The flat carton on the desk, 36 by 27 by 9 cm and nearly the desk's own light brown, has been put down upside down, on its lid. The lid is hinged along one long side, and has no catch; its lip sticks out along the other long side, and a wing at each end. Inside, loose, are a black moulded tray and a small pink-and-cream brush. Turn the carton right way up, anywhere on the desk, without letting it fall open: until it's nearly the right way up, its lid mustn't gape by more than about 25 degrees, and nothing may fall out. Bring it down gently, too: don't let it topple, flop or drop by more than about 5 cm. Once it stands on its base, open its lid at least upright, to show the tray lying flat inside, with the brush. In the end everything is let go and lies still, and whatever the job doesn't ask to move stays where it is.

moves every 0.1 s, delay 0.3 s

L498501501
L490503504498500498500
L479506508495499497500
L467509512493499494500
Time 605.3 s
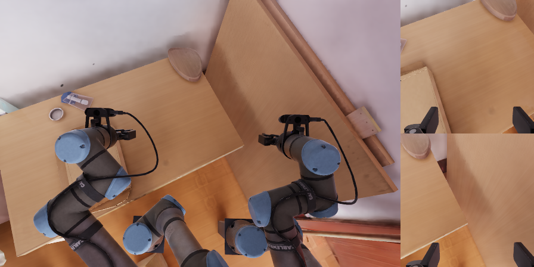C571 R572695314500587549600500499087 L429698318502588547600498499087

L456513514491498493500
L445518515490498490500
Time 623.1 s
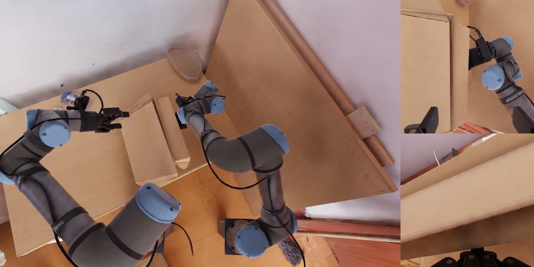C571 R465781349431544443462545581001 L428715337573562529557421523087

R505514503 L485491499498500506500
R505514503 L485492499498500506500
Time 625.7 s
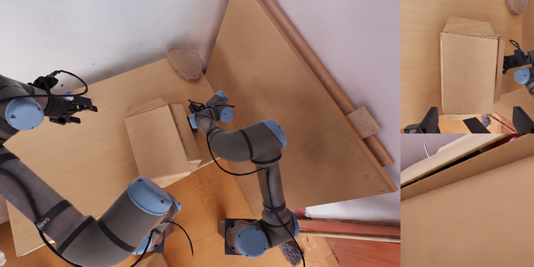C571 R478806354427545449464538585001 L399698333540590516584457534087

R504498503502501501500 L495497500
R504498502 L495498500499500502500
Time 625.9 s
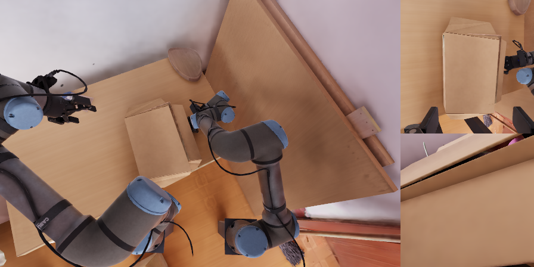C571 R479806355426545450464537586001 L398697333539591516584458534087

R504498502502501501500 L496498500
R503497501 L497498500
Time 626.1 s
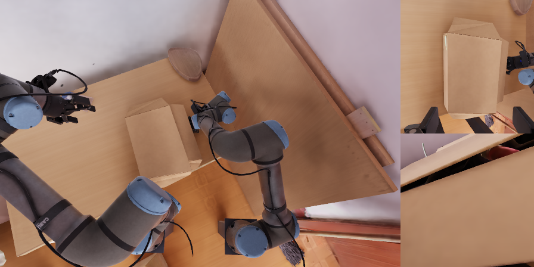C571 R480806355425545451465536586001 L397696332538591515585459534087

R503498501502501501500 L497498501500500501500
R503498502 L497499500
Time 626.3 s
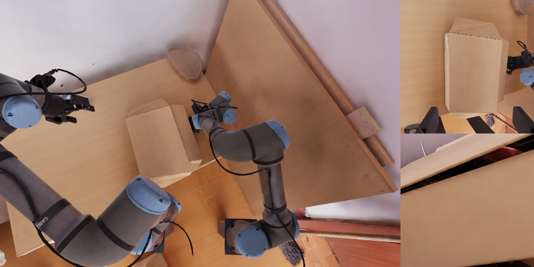C571 R480806355425545452465535587001 L396696332537592515585460534087

R503498502 L497499501499500501500
R502497502502501500500 L497498501
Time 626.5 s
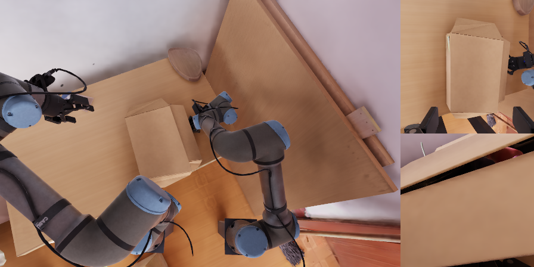C571 R481806355424545452465534587001 L396696332536592515585461534087

R502498501 L497498501499500501500
R502498501 L497499500
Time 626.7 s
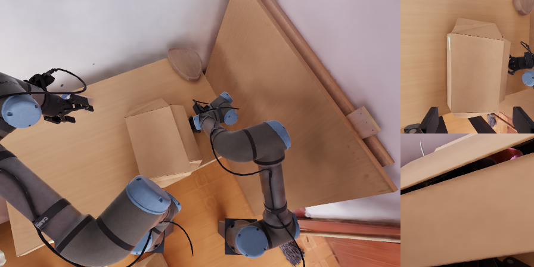C571 R481806356424545453465533588001 L395696332536592514586461534087

R503498501501500501500 L497499500500500502500
R503498501 L497499500
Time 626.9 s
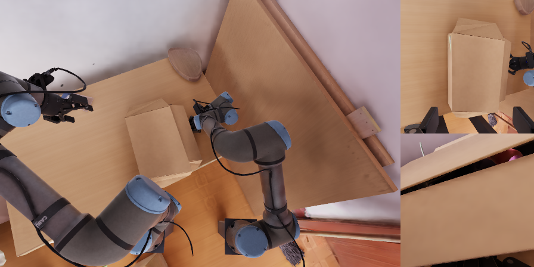C571 R482806356424545454466532588001 L395695332535592514586462535087

R503498502 L497498500
R502499501501501501500 L498499500
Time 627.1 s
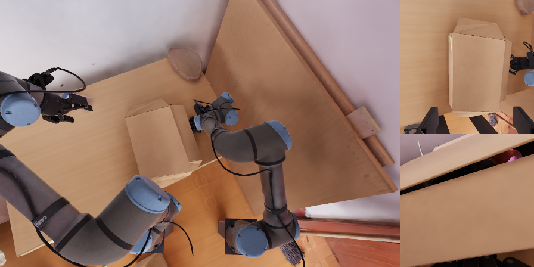C571 R482806356424545454466532588001 L395695332535593513586463535087

R502499501 L498498500
L498499500
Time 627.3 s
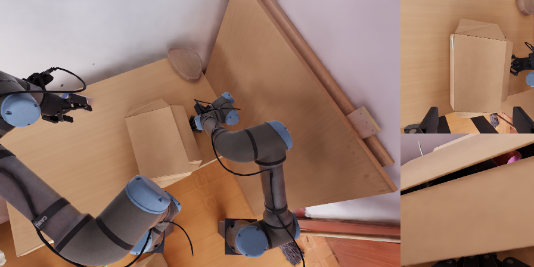C571 R483806356423545455466531589001 L394695332534593514586463535087

hold
hold
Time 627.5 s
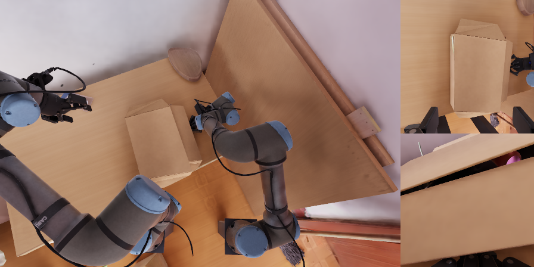C571 R483806356423545455466531589001 L394695332534593514586464535087

hold
hold
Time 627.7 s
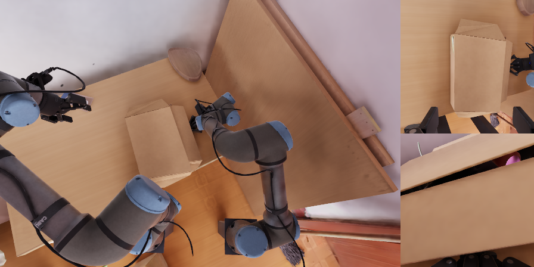C571 R483806357422545456466530589001 L394694332534593514586464535087

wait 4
R501496497503504500500
R502491495505508501500
R503488492506511502500
R503488493506510503500
R504469495504506502500
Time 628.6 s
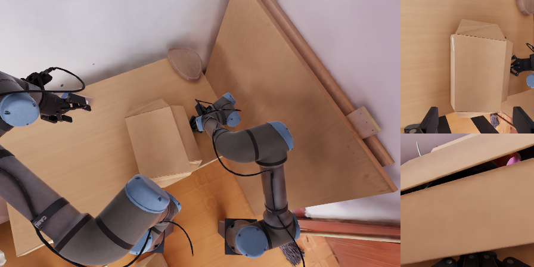C571 R484805356421546458469528591001 L394694332534593514586464535087

R504450500502503501500
R501435501
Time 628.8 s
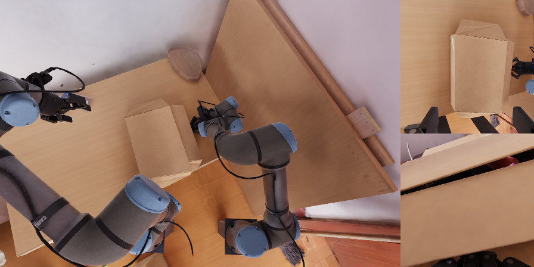C571 R484803355418546466474524594001 L394694332534593514586464535087

R498437499
R492437497
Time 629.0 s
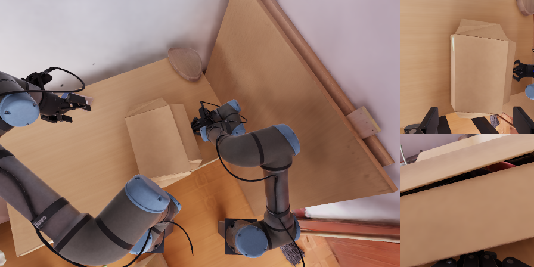C571 R485797354416546470478522595001 L394694332534593514586464535087

R488437496
R482438495
